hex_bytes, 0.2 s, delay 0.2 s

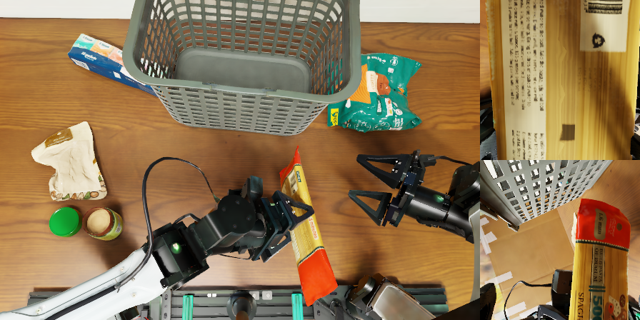R 236 575 165, -84 29 46, 11 92 -37, 98. L 125 603 88, 89 41 19, 31 -85 43, 79. Camera 788, 3 94 33, 100 -3 0

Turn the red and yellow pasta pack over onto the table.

93385279880188B7FD19981F7EB8999037FB829A4F
